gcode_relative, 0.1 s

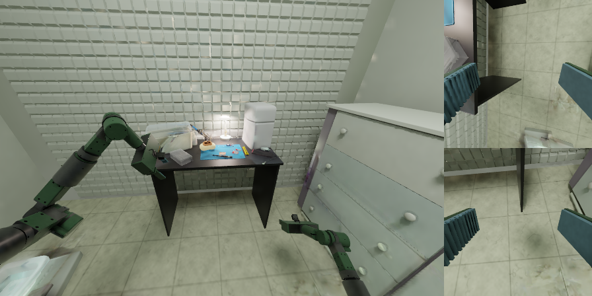R 678 -389 -225, 73 3 -69, 0 -100 -4, 86. L 676 268 154, 35 -27 -90, -93 -13 -33, 86. Base. Camera 131 5 539, 89 -1 -46, -1 -100 0

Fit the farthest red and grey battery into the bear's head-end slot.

M100 (base) 4.8 -1.4 -0.2
